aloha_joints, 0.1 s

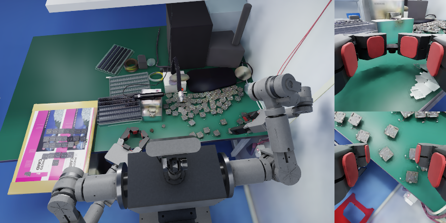R joints 30 97 22 108 -96 -83 45, 368 -462 110, 33 27 -90, 63 -78 -1, 106. L joints 117 92 -75 -85 43 -27 -27, 433 167 50, 83 -54 -13, -55 -83 -7, 2. Camera -160 24 1284, 50 -3 -87, -10 -99 -2
[2.046, 1.607, -1.313, -1.477, 0.757, -0.478, -0.477, 0.02, 0.527, 1.684, 0.390, 1.892, -1.676, -1.442, 0.781, 1.00]

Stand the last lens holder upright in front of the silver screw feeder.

[2.035, 1.615, -1.323, -1.445, 0.749, -0.503, -0.468, 0.00, 0.527, 1.684, 0.390, 1.892, -1.676, -1.442, 0.781, 1.00]
